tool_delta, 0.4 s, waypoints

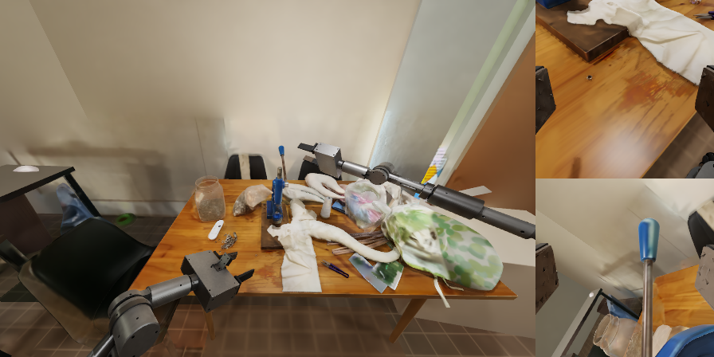R 162 273 708, -69 -1 73, 43 81 41, 78. L -83 517 342, 61 50 62, 71 0 -70, 78. Base. Camera 632, 0 50 87, 100 -1 0

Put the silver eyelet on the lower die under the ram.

R500500500500500500500 L500500500500500500499 B520502500
